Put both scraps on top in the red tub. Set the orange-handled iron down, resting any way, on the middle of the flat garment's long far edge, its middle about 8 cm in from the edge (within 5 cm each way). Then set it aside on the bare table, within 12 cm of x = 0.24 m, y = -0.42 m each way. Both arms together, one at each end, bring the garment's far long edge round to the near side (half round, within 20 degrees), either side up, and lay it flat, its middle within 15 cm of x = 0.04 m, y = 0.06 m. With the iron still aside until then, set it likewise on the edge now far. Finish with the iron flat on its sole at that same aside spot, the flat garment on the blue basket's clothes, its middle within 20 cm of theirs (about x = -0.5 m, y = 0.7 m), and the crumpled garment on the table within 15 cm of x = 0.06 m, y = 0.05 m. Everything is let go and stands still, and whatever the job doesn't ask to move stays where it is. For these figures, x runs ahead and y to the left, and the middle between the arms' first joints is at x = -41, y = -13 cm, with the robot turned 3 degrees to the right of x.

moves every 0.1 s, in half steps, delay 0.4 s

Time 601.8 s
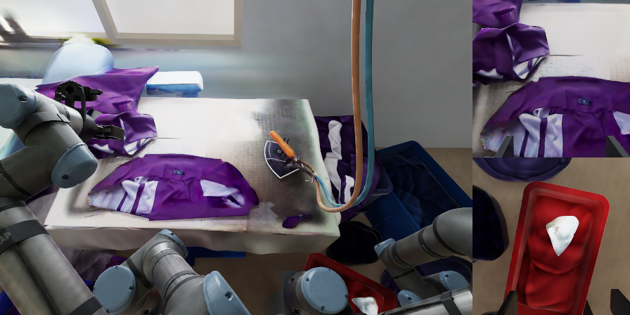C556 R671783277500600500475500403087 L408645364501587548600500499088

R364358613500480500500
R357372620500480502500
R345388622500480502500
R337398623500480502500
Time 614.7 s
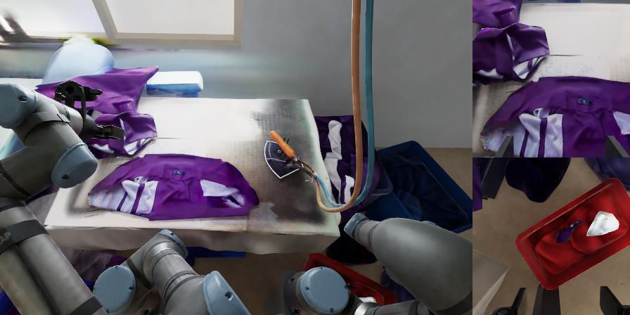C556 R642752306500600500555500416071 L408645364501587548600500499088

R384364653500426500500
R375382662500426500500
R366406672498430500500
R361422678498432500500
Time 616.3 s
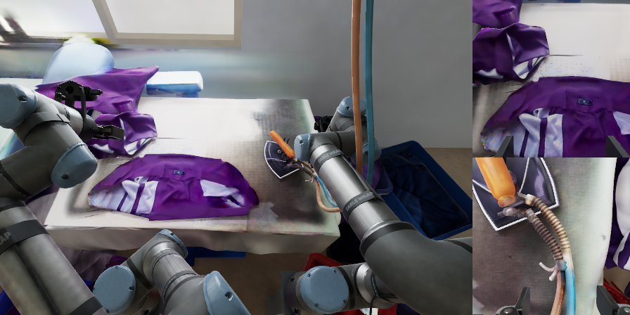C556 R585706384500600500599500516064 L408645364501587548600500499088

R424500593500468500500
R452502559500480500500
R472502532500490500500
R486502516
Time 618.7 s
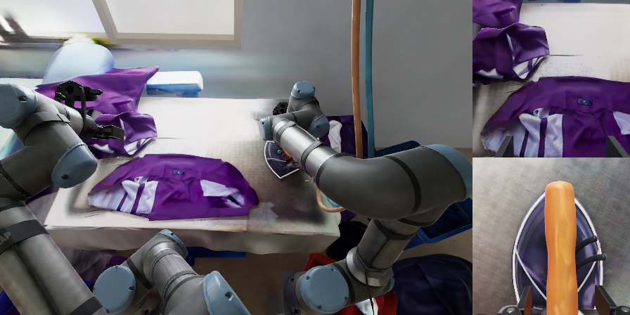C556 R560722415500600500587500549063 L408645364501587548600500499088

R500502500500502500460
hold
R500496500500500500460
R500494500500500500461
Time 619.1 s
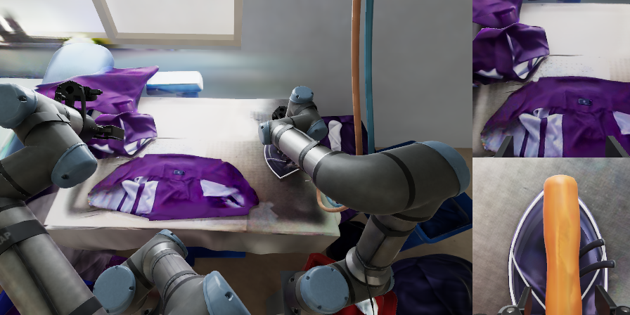C556 R560726415500600500587500549063 L408645364501587548600500499088

R500494500500500500471
R500494500500500500470
R500494500500500500470
R500494500
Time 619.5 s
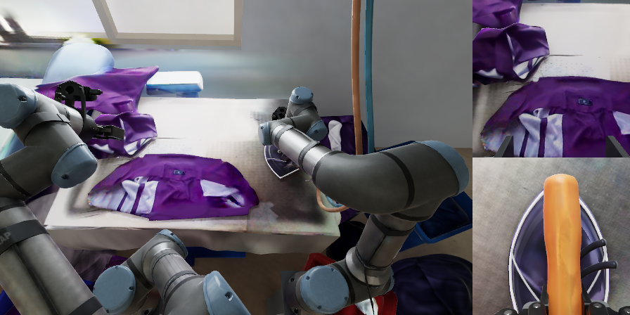C556 R560727415499600500588500548029 L408645364501587548600500499088

R500494502
R501494504
R499494504
hold
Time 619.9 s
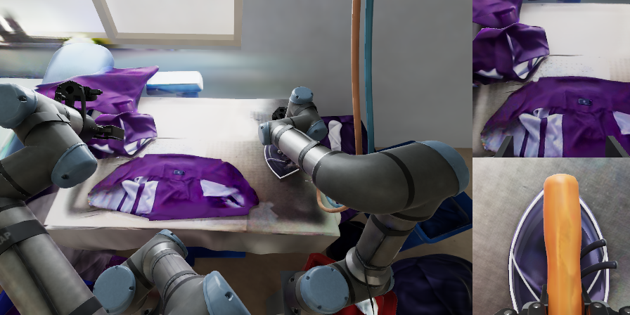C556 R560727415500600500588500548030 L408645364501587548600500499088

hold
hold
hold
R500496500
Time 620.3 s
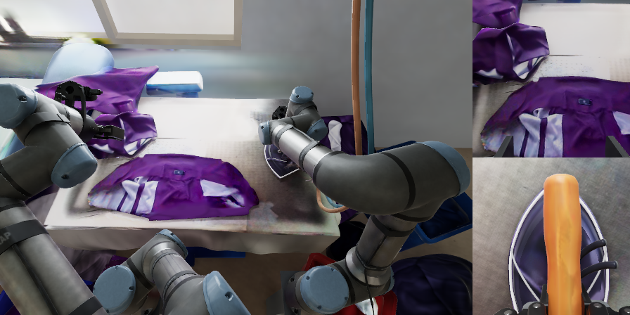C556 R560726415500600500588500548030 L408645364501587548600500499088

R500492500
R498478498
R495466497
R483454494
R471444494
R448440491
R430438489
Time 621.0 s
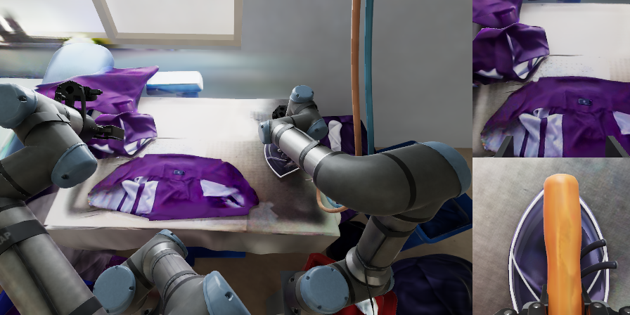C556 R560724415499600500588500548030 L408645364501587548600500499088

R407448484
R389456483
R368470478
R351480476
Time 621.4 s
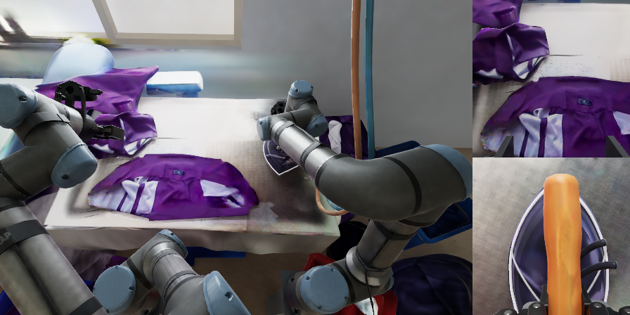C556 R557718415499600500588500548030 L408645364501587548600500499088

R335488474
R323492472
R308496470
R300500467
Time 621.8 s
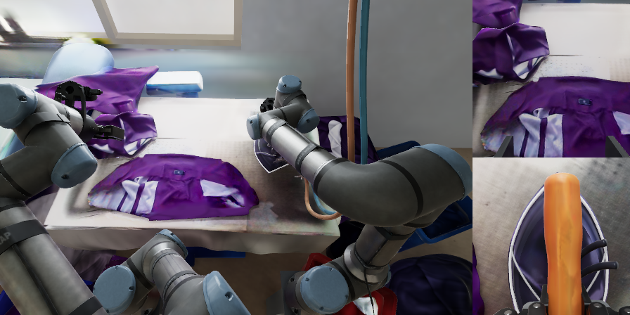C556 R544713413499600500588500548029 L408645364501587548600500499088

R291502466
R287502464
R285502465
R285500465
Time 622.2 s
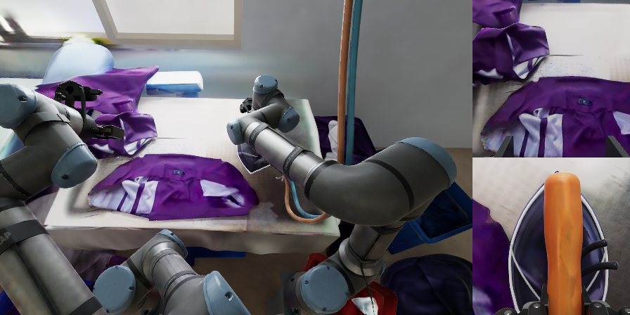C556 R523711410499600501588500548029 L408645364501587548600500499088

R289500466
R293500466
R304504468
R312508469
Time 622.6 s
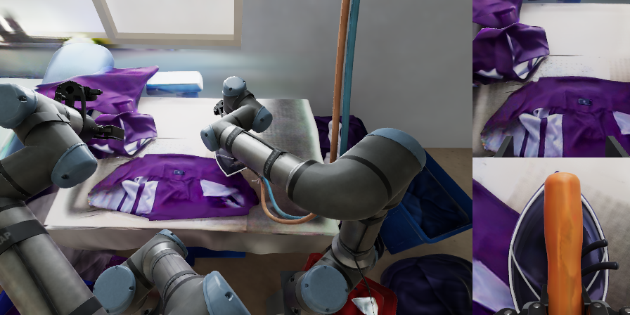C556 R495711406499600501588500548029 L408645364501587548600500499088

R328520471
R341528473
R360540477
R376548479
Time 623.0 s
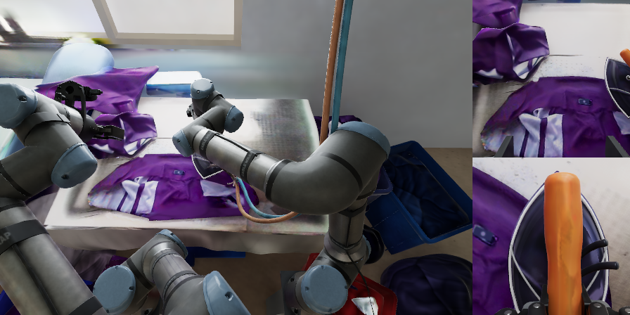C556 R473710403499600501588501548029 L408645364501587548600500499088

R399554482
R417558485
R440556490
R459554494
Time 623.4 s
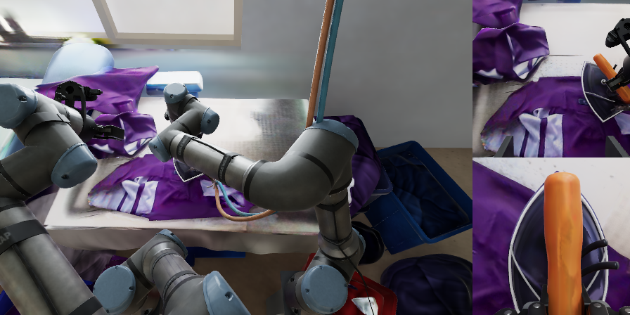C556 R453713400499600500588501548029 L408645364501587548600500499088

R475544495
R486536498
R492526497500500498532
R498518498500500498532
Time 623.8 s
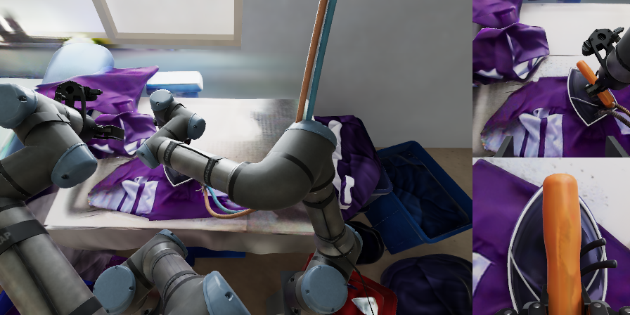C556 R443719398499600500588500548029 L408645364501587548600500499088

R500514498498500498532
R502510498498500498532
R502508498498500498531
R504510497498500498515
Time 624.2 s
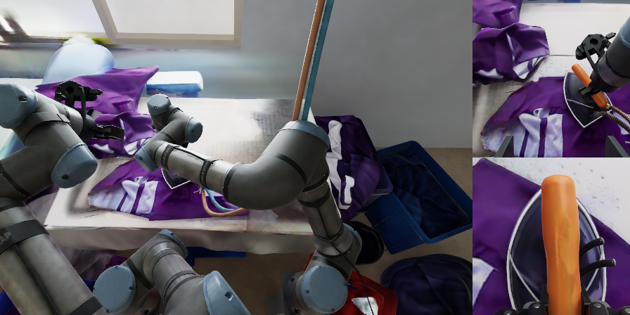C556 R440723398499600500588500548029 L408645364501587548600500499088

R504510497
R504508497
R502506498
R502502500
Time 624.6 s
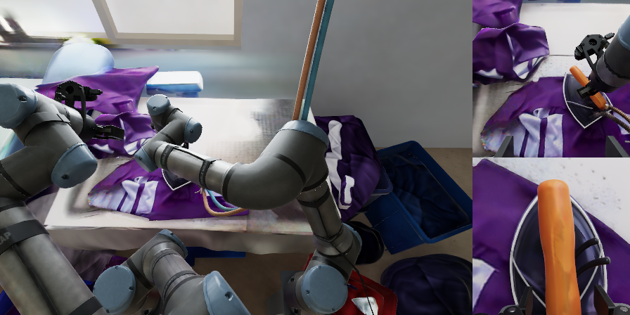C556 R440723398499600500588500548061 L408645364501587548600500499088

hold
hold
hold
hold
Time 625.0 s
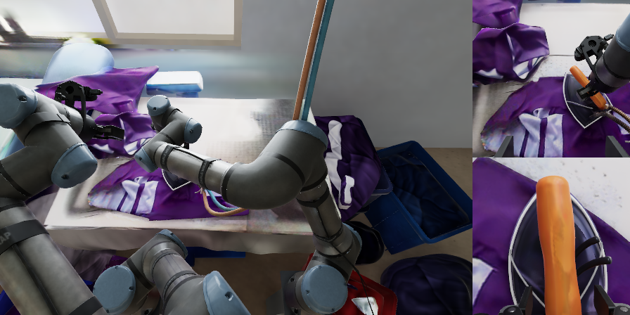C556 R440724398500600500588500548061 L408645364501587548600500499088

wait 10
R498506500500494500500
R496510501500488500500
R496510501500488500500
R496510501500490500500
R498510500500494500460
R498506498500496500460
R500504498500498500460
R500504498
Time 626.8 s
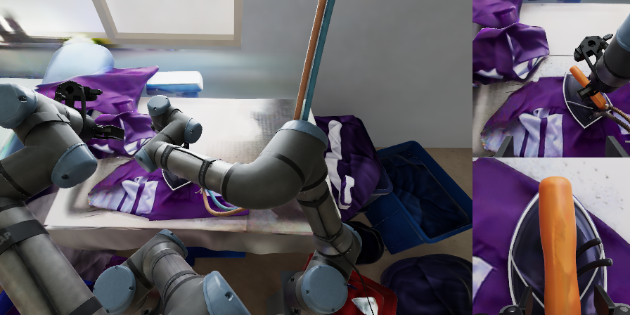C556 R440724398500600500586500551061 L408645364501587548600500499088

R500504498500500498460
R500502498500500498463
R502500500500500498471
R502500500500500498470
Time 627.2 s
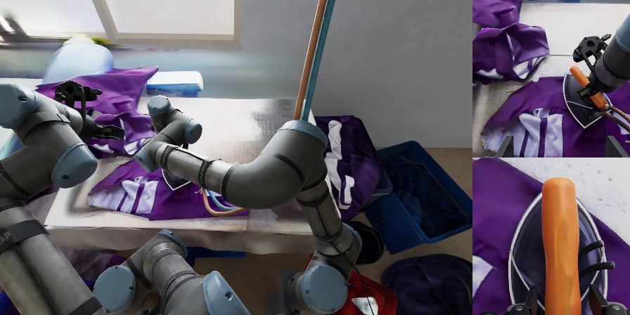C556 R440724398499600500585501553045 L408645364501587548600500499088

R502496500500500500470
R502490500
R504478499
R504466501
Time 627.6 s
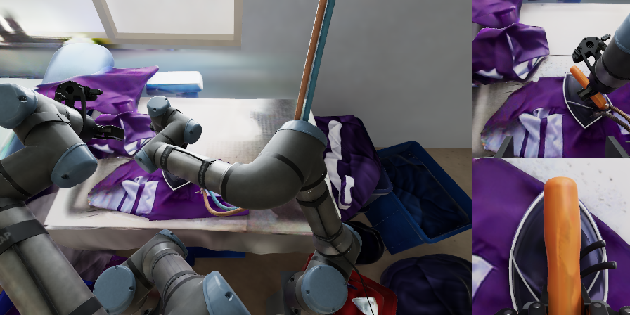C556 R440725398500600500585500553029 L408645364501587548600500499088

R517452504
R526438511
R545430520
R564428524
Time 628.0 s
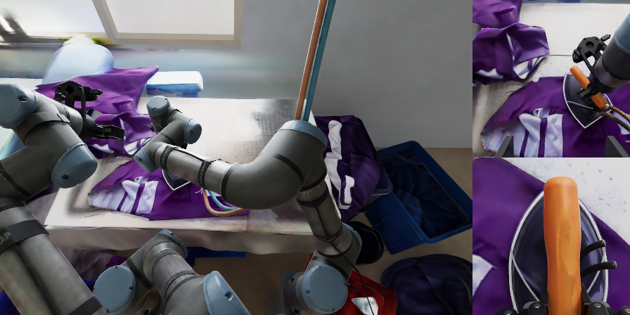C556 R440724398500600500585500553029 L408645364501587548600500499088

R587434533
R606442536
R629458543
R646468549
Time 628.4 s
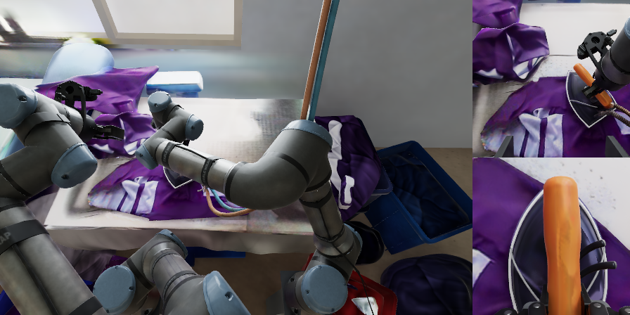C556 R443719399500600500585500553029 L408645364501587548600500499088

R665478554
R678484559
R692488563500502502490
R703490565
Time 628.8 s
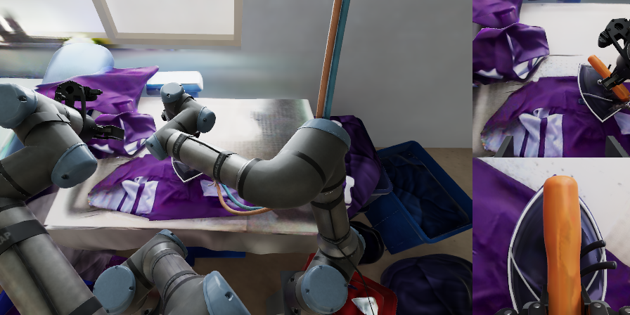C556 R455713403500600500585500553029 L408645364501587548600500499088

R713490568
R720492571
R724492572
R726492574
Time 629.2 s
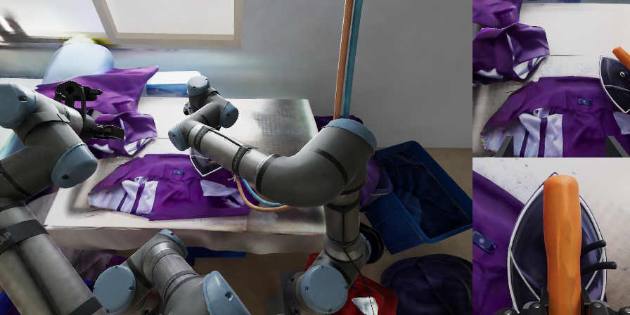C556 R476712409500600499585500553029 L408645364501587548600500499088

R726492572
R724492572502502502490
R717492569
R711492568
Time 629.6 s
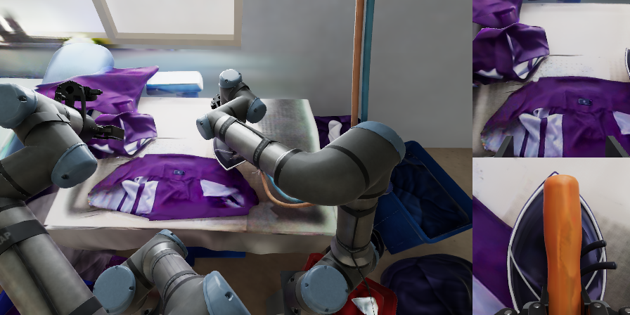C556 R502712418500600499585500553029 L408645364501587548600500499088

R699498566
R688504563
R673514557
R661522553
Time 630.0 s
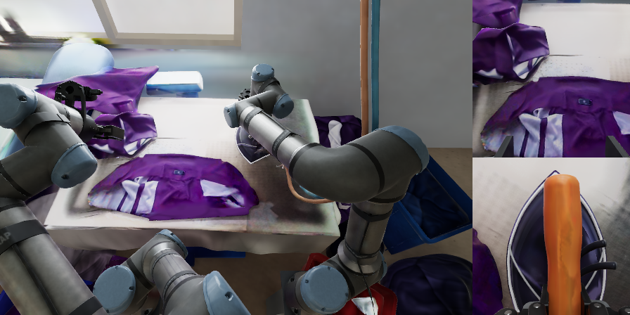C556 R529712426500600499585500553029 L408645364501587548600500499088

R642532547
R625540544
R600544537
R581546529
